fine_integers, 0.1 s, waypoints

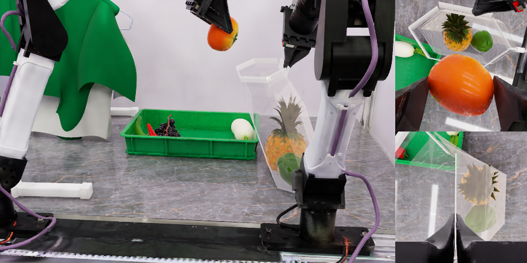R 278 -262 286, 68 20 -70, 10 -98 -18, 1. L 267 -118 368, 23 -81 -53, -95 -30 4, 72. Camera -733 -149 489, 93 8 -35, 9 -100 0
27769,-26157,28578,-27247,-412,-10957,142,26668,-11820,36831,18869,-13605,10081,7230

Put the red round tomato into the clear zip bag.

27775,-26158,28584,-27262,-354,-10950,0,26249,-17893,33165,18892,-13143,9320,3217
